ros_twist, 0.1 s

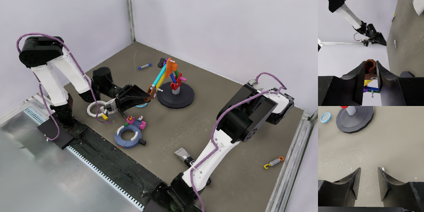R 440 -283 98, 28 87 -40, 88 -40 -26, 38. L 211 1 184, 7 -100 3, -2 -3 -100, 23. Camera -230 -399 776, 54 42 -73, 60 -80 -1

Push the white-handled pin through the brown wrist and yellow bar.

right_twist: {linear: {x: 0.012, y: -0.056, z: -0.031}, angular: {x: -0.19, y: -0.26, z: 0.04}}
right_gripper: {position: 0.038}
left_twist: {linear: {x: 0.000, y: 0.000, z: 0.000}, angular: {x: 0.00, y: 0.00, z: 0.00}}
left_gripper: {position: 0.000}
